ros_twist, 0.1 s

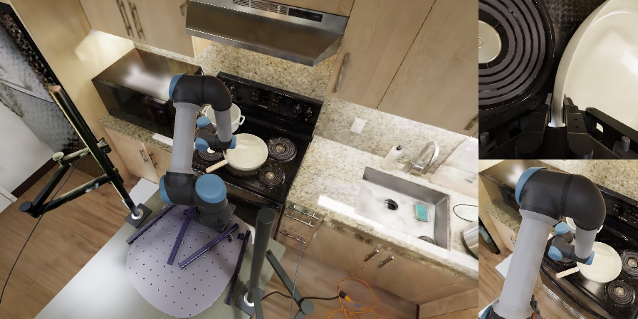R 472 218 143, 15 -33 -93, 40 -84 36, 11. Camera -435 -337 1446, 55 27 -79, 44 -90 0

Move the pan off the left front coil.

twist: {linear: {x: 0.119, y: -0.208, z: -0.003}, angular: {x: -0.02, y: 0.02, z: 0.47}}
gripper: {position: 0.000}
